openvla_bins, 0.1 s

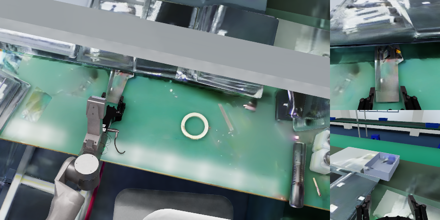R 401 -100 862, -18 -86 48, 98 -18 5, 70. L -157 -33 1127, 19 -73 66, 98 21 -5, 47. Camera 1089, 0 -28 -96

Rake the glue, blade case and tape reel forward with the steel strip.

128 128 128 128 128 128 255 126 137 126 127 128 129 12
